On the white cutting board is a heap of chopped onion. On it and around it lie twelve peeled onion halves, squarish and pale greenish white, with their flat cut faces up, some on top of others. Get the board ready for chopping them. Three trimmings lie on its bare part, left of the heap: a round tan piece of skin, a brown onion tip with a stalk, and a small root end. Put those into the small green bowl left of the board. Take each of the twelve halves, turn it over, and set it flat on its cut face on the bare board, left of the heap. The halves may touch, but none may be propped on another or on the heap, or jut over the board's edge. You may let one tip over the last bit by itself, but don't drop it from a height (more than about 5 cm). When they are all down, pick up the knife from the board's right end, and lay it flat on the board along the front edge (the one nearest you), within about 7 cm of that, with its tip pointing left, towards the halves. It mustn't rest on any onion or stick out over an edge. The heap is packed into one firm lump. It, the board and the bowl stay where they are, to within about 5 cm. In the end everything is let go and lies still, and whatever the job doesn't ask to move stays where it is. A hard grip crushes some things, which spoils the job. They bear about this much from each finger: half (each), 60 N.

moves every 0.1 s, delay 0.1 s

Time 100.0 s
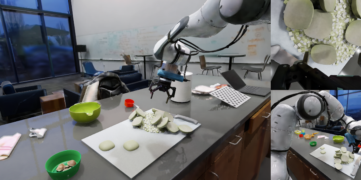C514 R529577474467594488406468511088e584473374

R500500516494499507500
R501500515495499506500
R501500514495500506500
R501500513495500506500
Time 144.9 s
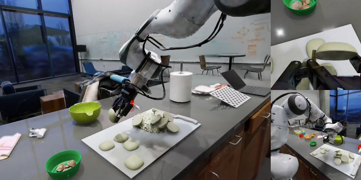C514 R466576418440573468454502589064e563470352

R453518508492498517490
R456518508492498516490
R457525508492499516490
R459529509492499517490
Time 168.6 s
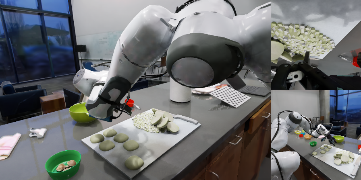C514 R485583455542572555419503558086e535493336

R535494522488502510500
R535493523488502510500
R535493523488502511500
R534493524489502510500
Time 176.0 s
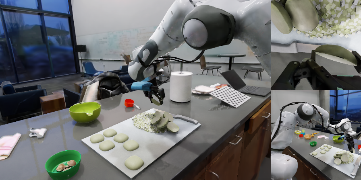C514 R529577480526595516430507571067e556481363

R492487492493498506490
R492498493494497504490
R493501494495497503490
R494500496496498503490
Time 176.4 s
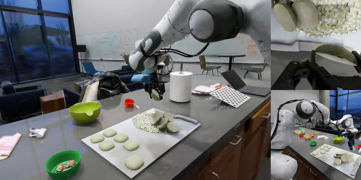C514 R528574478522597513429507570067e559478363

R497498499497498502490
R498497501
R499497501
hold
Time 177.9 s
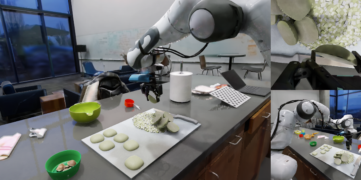C514 R521576471514599503428508569067e560478363

R483499459491501512490
R480499453489501514490
R487498461491500511490
R487498460491501511490
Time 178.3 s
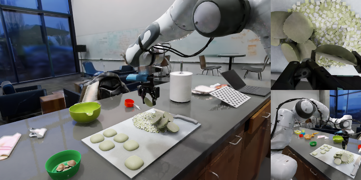C514 R514577462504600494428507569067e562476361

R485499457490501512490
R481500452489501514490
R487499461491501511490
R487498460491501511490
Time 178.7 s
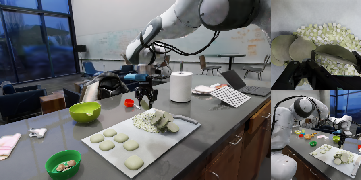C514 R508578451493599485428506569067e564473360

R486498457490501511490
R483499452489501513490
R489499462492501510490
R489499461492502510490
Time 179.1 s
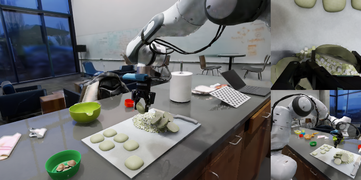C514 R502578441483595475427505568067e566471359

R487499459491502511490
R483500453489502513490
R490500463491502510490
R490500462491502510490
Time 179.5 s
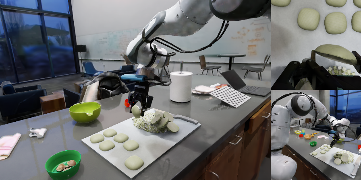C514 R495579430473590467427503569067e568470357

R489500460491502510490
R485500454489502512490
R491500463492502509490
R491501462491502509490
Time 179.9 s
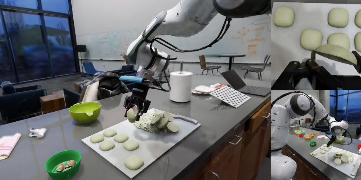C514 R489579420463583458427503569067e569469356

R489502461491502510490
R486502456489503512490
R492502465492503509490
R492504464491502509490
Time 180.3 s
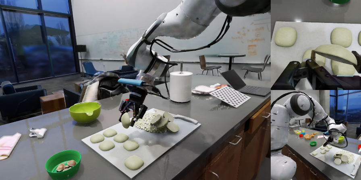C514 R483580410455575451428501569067e569468356

R491505462491502509490
R487506457489503511490
R493506466492503508490
R493512467491503508490
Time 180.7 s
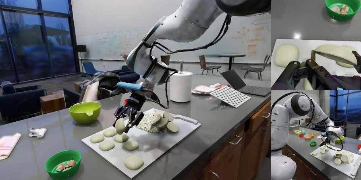C514 R477581399447564445428500570067e568469356

R492517467490503509490
R491521467489503509490
R496521475492502506490
R499526482494502504490
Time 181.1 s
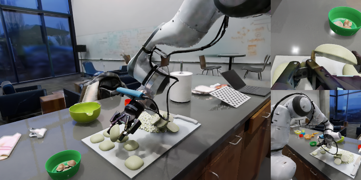C514 R473584390440553440429499570067e567470357

R501526488495502503490
R502525490495502502490
R504523492495501501490
R505521495497501500490
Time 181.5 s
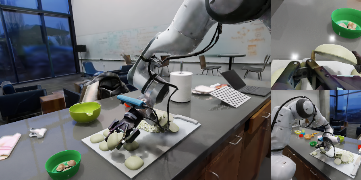C514 R471590387438548438429499571067e564473359

R505519498
R504517499
R504514500
R504514500
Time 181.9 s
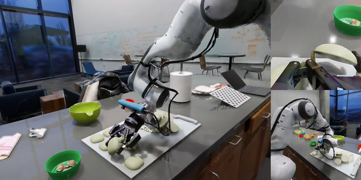C514 R471593386437547438429499571067e562475361

R504514501
R504514501
R504513501
R504512501
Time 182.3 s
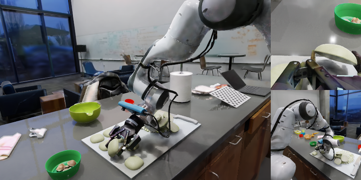C514 R471595386437547438429499571067e561476361

R504511500
R504510500499502498515
R504509500499502498515
R505508500499502498515
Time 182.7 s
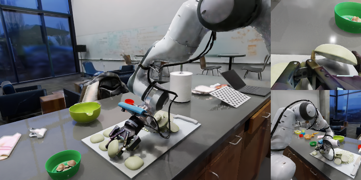C514 R471596386437546438429499571074e561476362

R505508500499501498507
R506509500
R505508500
R504506499
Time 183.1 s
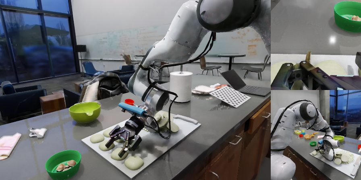C514 R472597386437546438430499571081e561477362

R503504499
R502501499
hold
hold
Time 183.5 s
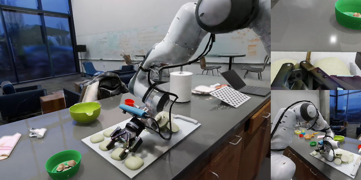C514 R472598386437546438430500571081e561476362

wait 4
R506477504502499499500
R511455509504497500500
R523442521507494500500
R535436531509492501500
R541448534509492501500
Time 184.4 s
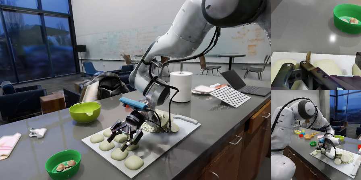C514 R476587392439550438427494568081e566473360

R542463533507492501500
R539476531506492501500
R527488521504493501500
R526493522505492501500
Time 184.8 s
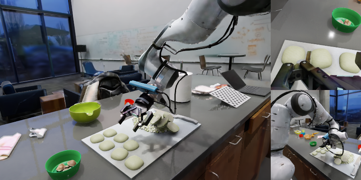C514 R487577402441554440424488564081e573468359

R527495524505491501500
R532494529506490502500
R526494525505492502500
R527497528505492502500
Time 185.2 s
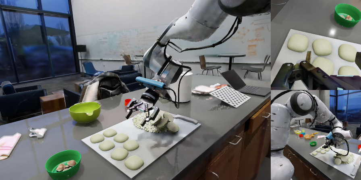C514 R495575409444557440421484559081e575468361

R529499530506491501500
R532501533506490501500
R525502527505491501500
R526503529505491501500
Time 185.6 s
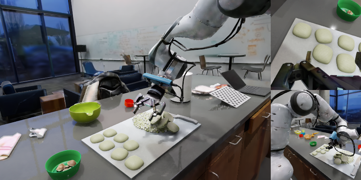C514 R504574418446560441418479554081e577469363

R528504530505490501500
R532504534506489501500
R526504528505491501500
R527505530505491501500
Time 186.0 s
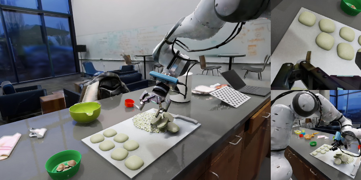C514 R512574426448563442416475548081e578471367

R529506531505490500500
R533506534506489500500
R527505528504491500500
R528506530504491501500
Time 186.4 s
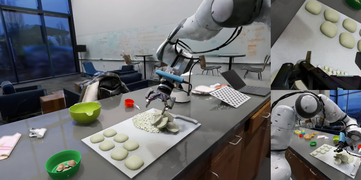C514 R520575435450566443414471541081e578473371

R529507531505490501500
R533508535506489500500
R527507528505491500500
R528507529505490500500
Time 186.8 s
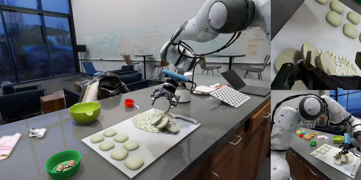C514 R528576444452568445412467535081e579476376

R529508530505490500500
R532509532505489500500
R527508528504490500500
R525509525504491500500
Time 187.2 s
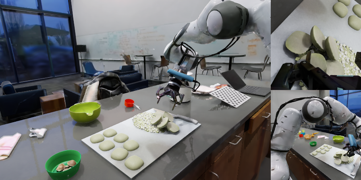C514 R536577452454571446411464528081e580479380

R521509522503491499500
R519508519503492499500
R517507517502492499500
R515506514502493499500
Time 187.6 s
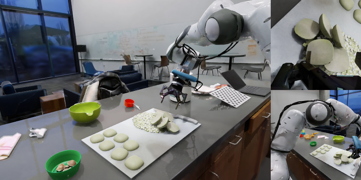C514 R541579458456573448410462524081e581483384

R513505512501493499500
R511505510501493499500
R511504509501493499500
R510505508501494499500
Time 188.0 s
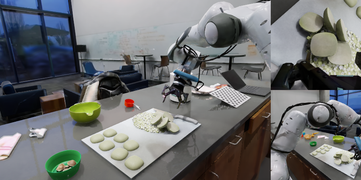C514 R544580461456574449410461521081e582484386

R510505508500494499500
R509504505500494499500
R507504504499495499500
R505503502499495499500
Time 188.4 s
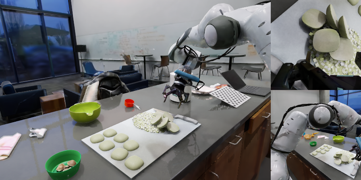C514 R546580463457574449410461519081e582486387

R504503501499495498500
R503503500499495498500
R503503500499495498500
R503503501500496499500
